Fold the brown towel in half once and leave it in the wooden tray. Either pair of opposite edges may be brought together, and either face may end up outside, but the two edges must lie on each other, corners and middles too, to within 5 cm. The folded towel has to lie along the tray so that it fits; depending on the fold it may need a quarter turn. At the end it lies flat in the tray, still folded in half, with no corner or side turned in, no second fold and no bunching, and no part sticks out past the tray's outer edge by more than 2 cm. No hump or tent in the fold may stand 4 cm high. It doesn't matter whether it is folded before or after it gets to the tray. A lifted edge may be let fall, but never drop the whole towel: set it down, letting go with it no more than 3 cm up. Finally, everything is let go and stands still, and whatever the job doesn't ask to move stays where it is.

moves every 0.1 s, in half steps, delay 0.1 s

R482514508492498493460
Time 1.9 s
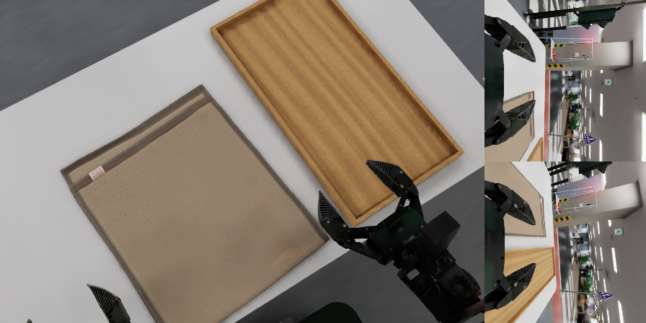C570 R535704323444515582583508555094e608671196 L428702274447504585585499553094e498680143

R464530515484498487460
R439534523479496479460e521528578
R424542529472494476468e517538610
R415544530473492474484
R417540534475494475492
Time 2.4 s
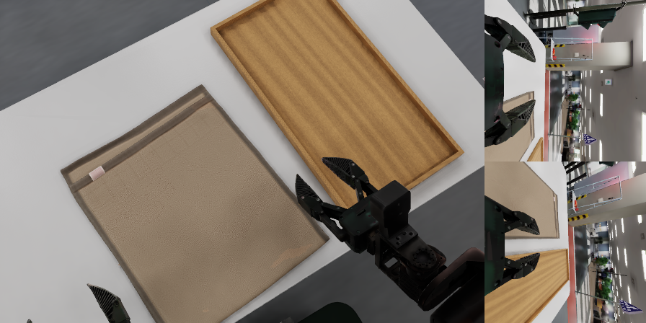C570 R525717327448541575583504555048e609676211 L428702274447504585585499553094e498680143

R420546533474494477500e438544628
R424550538473494478500e428532634
R446548532479494479500
R460540526485496485500
R476532514489498491500
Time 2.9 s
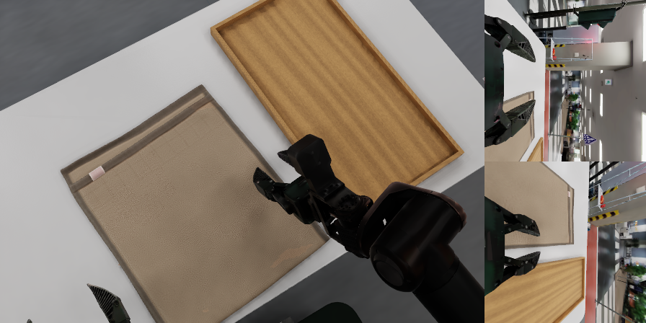C570 R509732334457568560581500559043e595685238 L428702274447504585585499553094e498680143

R484522507493500496500e490496538
R494510503e505496524
R500506504
hold
hold
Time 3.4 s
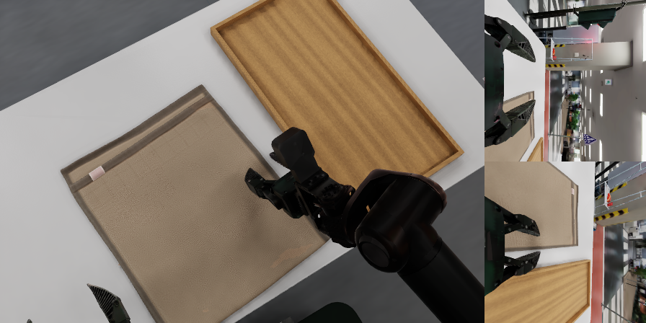C570 R507735335458570557581501559043e592685243 L428702274447504585585499553094e498680143

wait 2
R503504502
R507510504
R507514504499498497500
R506512501e516494516
R503510502e519492515
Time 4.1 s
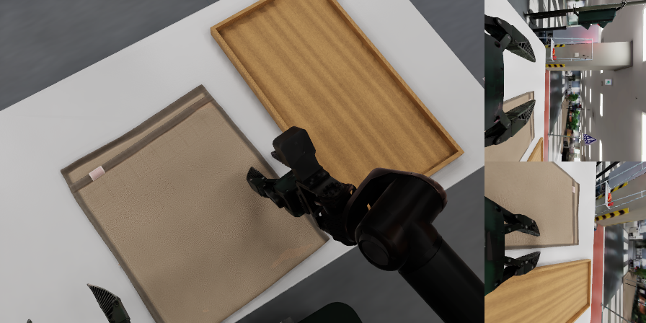C570 R508736336458571557581500559043e593685244 L428702274447504585585499553094e498680143

R506510506
R507514504
R504510500
R503512499
R501514498
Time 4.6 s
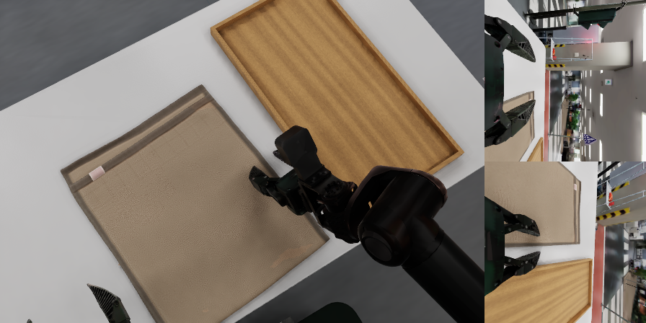C570 R509738338458571557581500559043e595684247 L428702274447504585585499553094e498680143

R502516497e512496507
R500518496e513494510
R502518497
R499514497
R500514500
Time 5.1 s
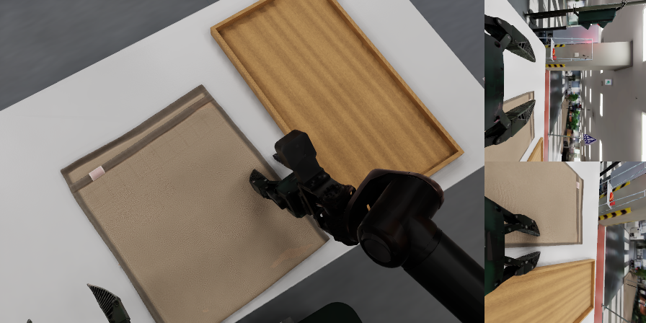C570 R509742337458571557581500559043e597683247 L428702274447504585585499553094e498680143

R501516498
R502518497
R500500500500500500500
R500500500
hold
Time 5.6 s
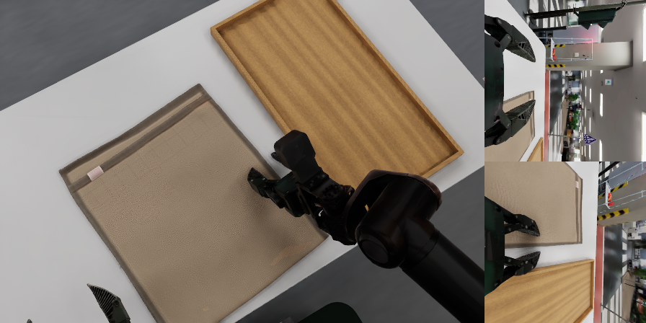C570 R508742338458570558581500559043e597683248 L428702274447504585585499553094e498680143

hold
R501504498500500500460
R501502498500500500460
R504504497498500499467
R502508492498500499486
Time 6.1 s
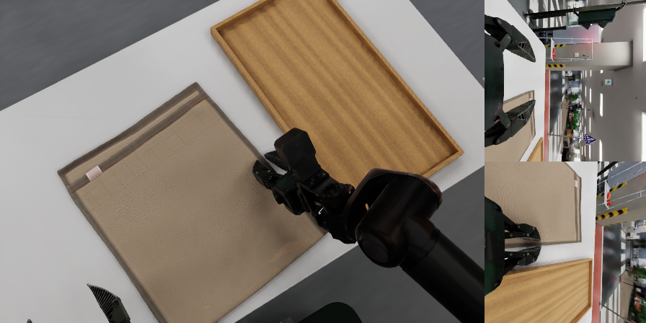C570 R508742339458569559581499559012e597683248 L428702274447504585585499553094e498680143

R499506493498500499492
R499506493498500499492
R500504496498500499492
R500504496
R500504496
R500504496
R500476496
R500448496
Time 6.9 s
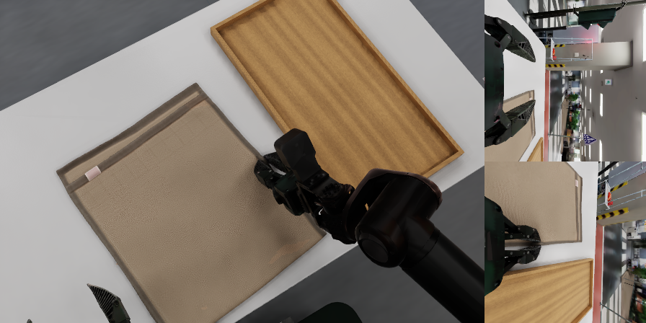C570 R509742338458570558581499559010e597683248 L428702274447504585585499553094e498680143

R506410510
R510386526
R525378546507502504492
R536384554504502505492
R554392564505504503492
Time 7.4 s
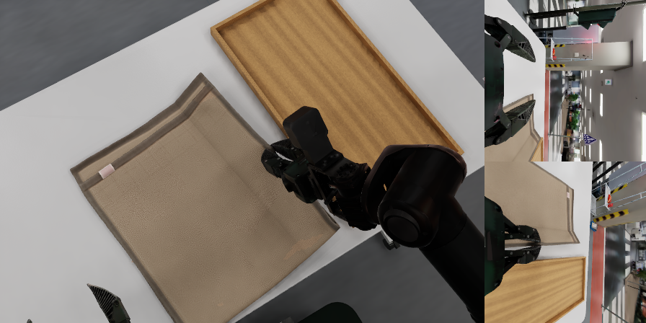C570 R513721340458572555580501560009e597681254 L428702274447504585585499553094e498680143

R562394573506504501492e524470564
R565400573505504503492e532460570
R571402578504504500492
R571410574504504500492
R572408577505506503492
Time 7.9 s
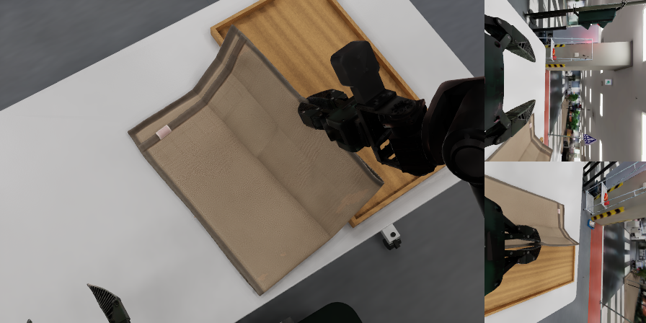C570 R527702353458572555580501560009e601674266 L428702274447504585585499553094e498680143

R576418577503508502492e550440555
R578422578503508502492e563428551
R591436580504508500492
R587446574504506500492
R590464573504506500492
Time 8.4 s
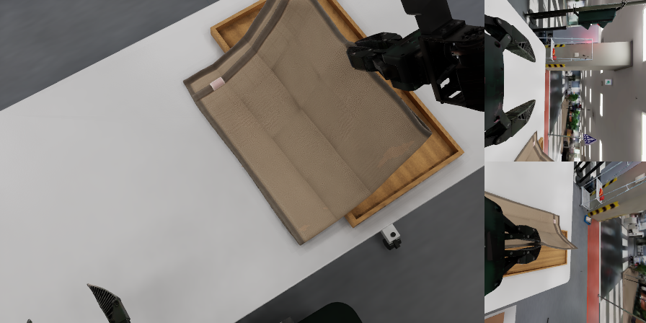C570 R546686369459572557582501557009e613660277 L428702274447504585585499553094e498680143

R589476570503506499492e572416506
R583508560e565428497
R576534549
R545554525
R523554513
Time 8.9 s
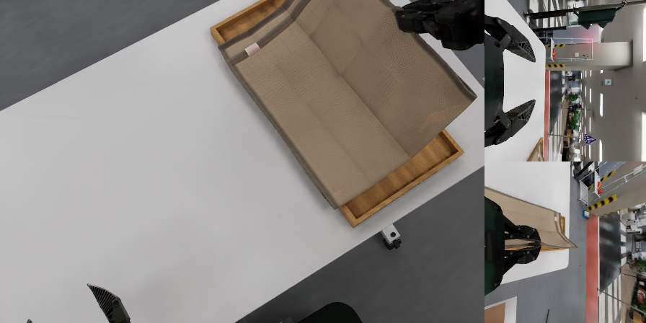C570 R567688384462571559584500554009e626645278 L428702274447504585585499553094e498680143

R503540504
R499526502
R496506503
R496498503
R495494504
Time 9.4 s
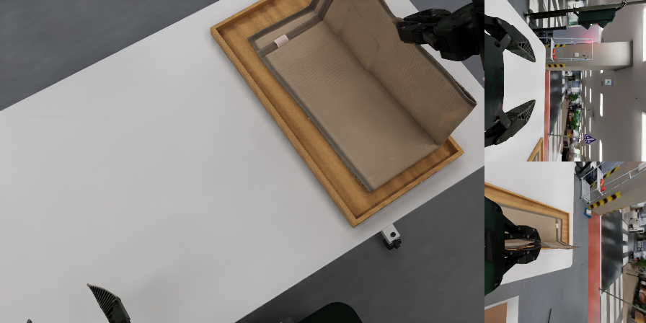C570 R567695384462572558584500554009e627646276 L428702274447504585585499553094e498680143

R497492505
R497492505
R497492505
R498494503
R499494502
R497496501
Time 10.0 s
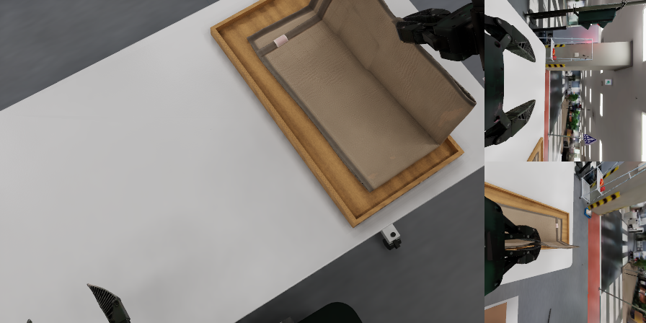C570 R567695384462572559584500554009e627646276 L428702274447504585585499553094e498680143

hold
hold
hold
R478502486504500497492
R456506471507500492492
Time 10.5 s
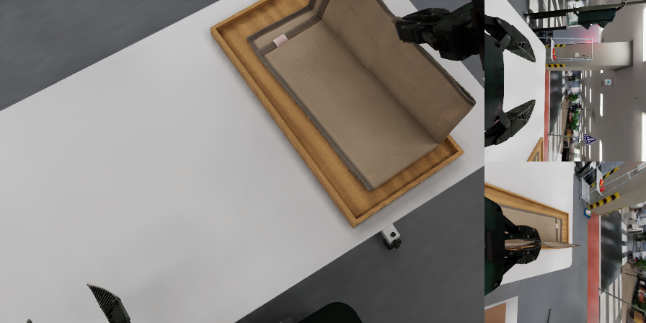C570 R567695384462571560584499554009e627648276 L428702274447504585585499553094e498680143

R427520450509498489492
R413526443510498485492
R403540435511496483492
R407546437511496483492
R415560443510496483492
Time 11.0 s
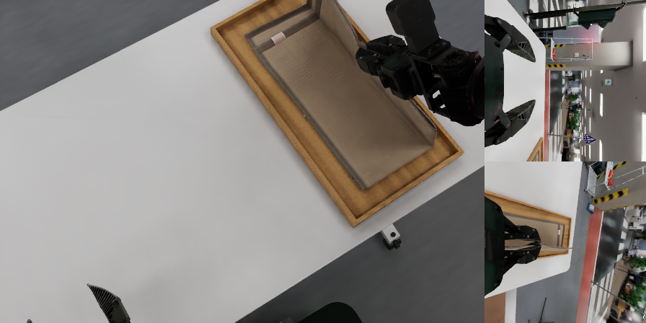C570 R550700373472569567583483552009e619659273 L428702274447504585585499553094e498680143

R422572447511498481492
R432582453511498481492
R436590455510496483492
R450594466510498483492
R458598468508498482492
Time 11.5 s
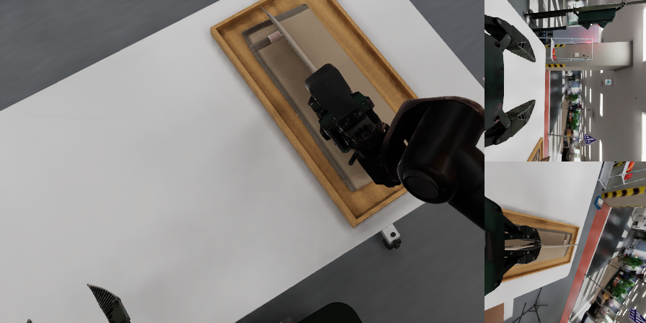C570 R534718363483564575579464549009e608670268 L428702274447504585585499553094e498680143

R474580477506498485492
R485564482502498488492
R497540494502500492492
R497526496
R500514500
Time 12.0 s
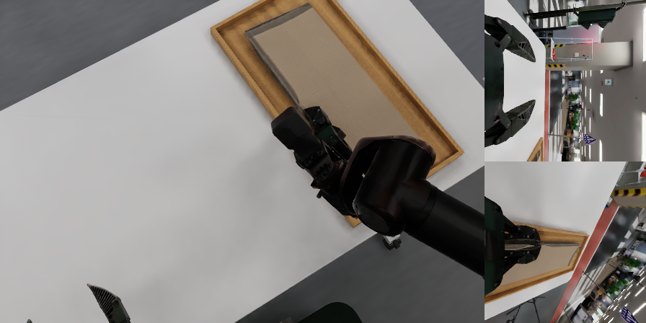C570 R528734359488562578574454548009e602674266 L428702274447504585585499553094e498680143

R500506500
hold
hold
R503502499501500498531
R503500499501500498531
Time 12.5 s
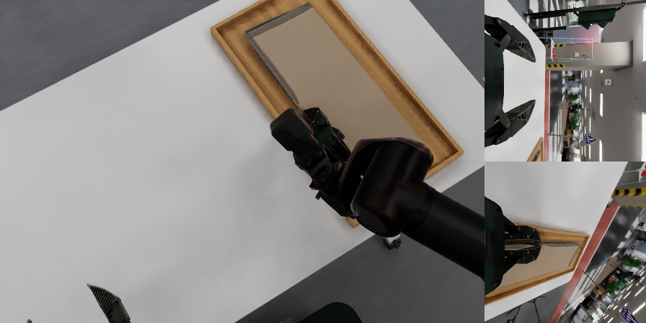C570 R528734359488562578574454548011e602674266 L428702274447504585585499553094e498680143

R501496494501500498526
R501492489500500500511
R504480477499500502522
R510470469496500503519
R517448466491500511529
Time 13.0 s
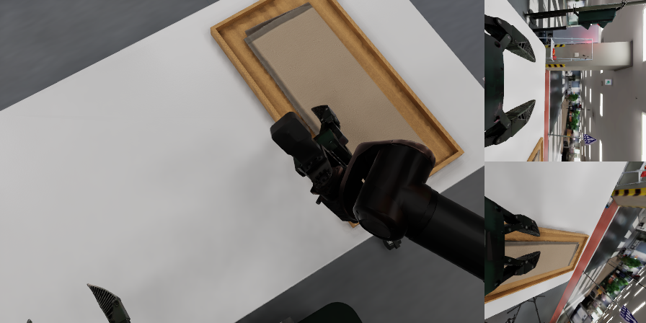C570 R528732356488562577574454548047e603674265 L428702274447504585585499553094e498680143

R524430465490502517521
R533408470486502524513
R534398471482502529505
R536412488487502523500
R529436498493504517500
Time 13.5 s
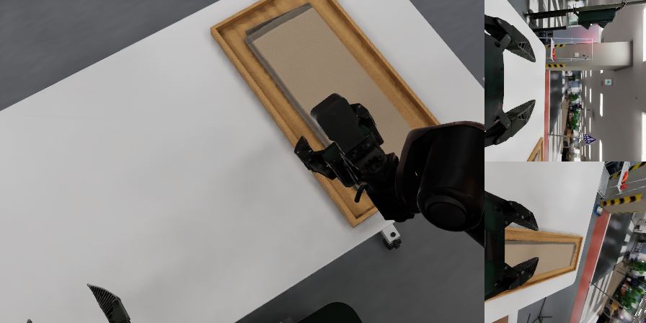C570 R534710347474569568582478553072e612672260 L428702274447504585585499553094e498680143

R515472497495502509500
R508490502e512492500
Re511492501
R504504497
R502504497
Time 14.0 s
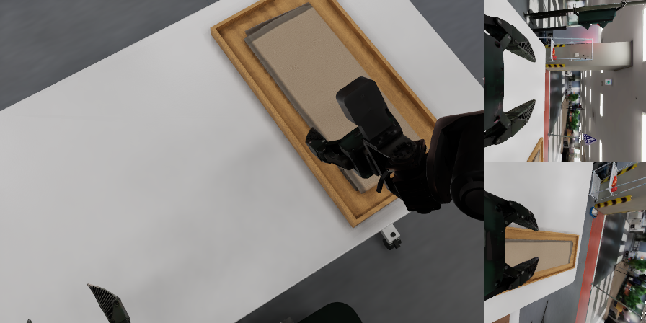C570 R536707347472569566583482553072e614671259 L428702274447504585585499553094e498680143

R501504498
R501502498
hold
hold
hold
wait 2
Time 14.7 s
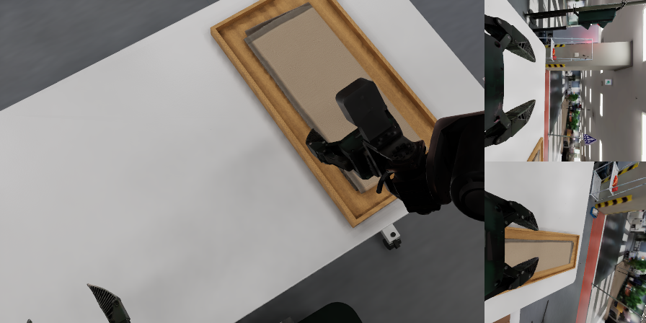C570 R536707346472570566583482553072e614671259 L428702274447504585585499553094e498680143

hold
hold
hold
hold
hold
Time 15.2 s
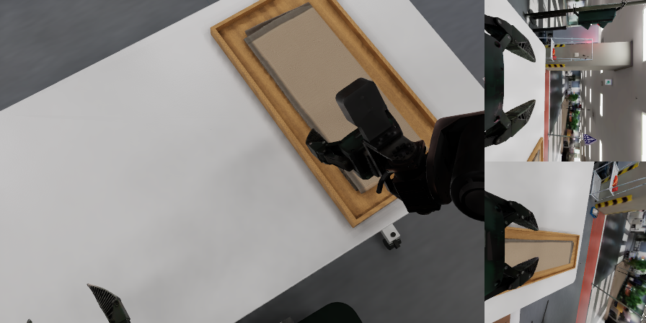C570 R536707346472570566583482553072e614671259 L428702274447504585585499553094e498680143

hold
hold
hold
hold
hold
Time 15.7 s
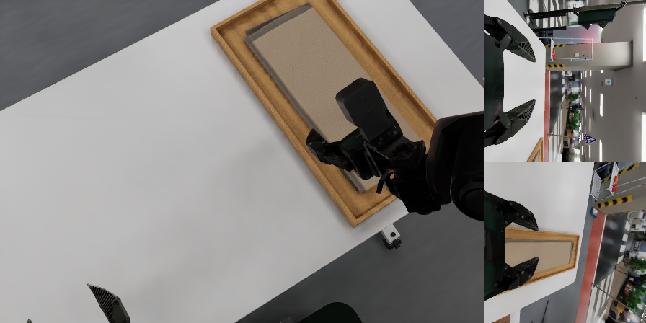C570 R536707346472570566583482553072e614671259 L428702274447504585585499553094e498680143

done
